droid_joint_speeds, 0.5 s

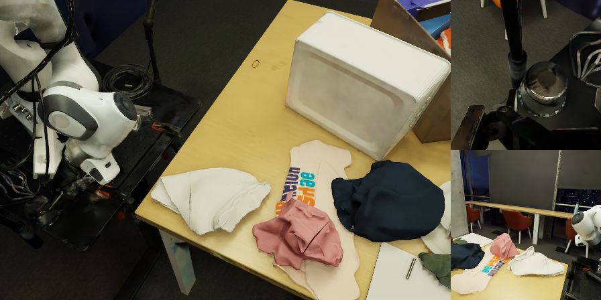R joints -8 12 -13 -156 -56 129 -17, 207 -223 74, -50 -53 -68, -75 67 3, 84. Camera 798 -373 794, -30 54 -79, 87 49 0

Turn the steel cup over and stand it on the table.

[0.00, 0.01, 0.00, 0.01, 0.01, -0.01, 0.00, 0.03]
